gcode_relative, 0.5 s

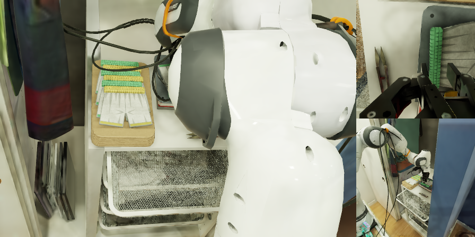R 636 -78 97, 0 0 -100, 100 8 0, 33. Camera -10 184 885, 55 -22 -81, -9 -98 20

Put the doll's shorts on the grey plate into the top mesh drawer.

G91 G1 X1.0 Y-0.1 Z-1.9 A0.0 B0.0 C0.0 S32.5
